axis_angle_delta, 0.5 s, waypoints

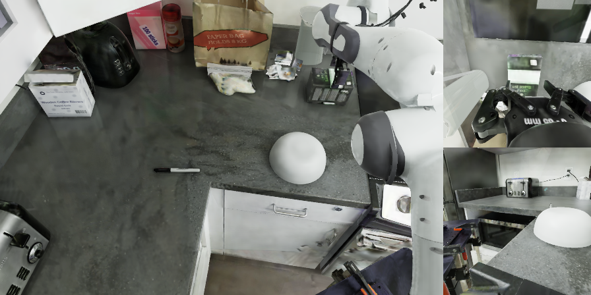R 709 -377 99, 10 -7 -99, -85 52 -12, 88. Camera 136 301 836, 52 -25 -81, -43 -90 0

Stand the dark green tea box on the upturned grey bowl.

position: 1.0 -0.6 -1.4; rotation: -0.43 -0.90 0.08 1.4; gripper: 8.8
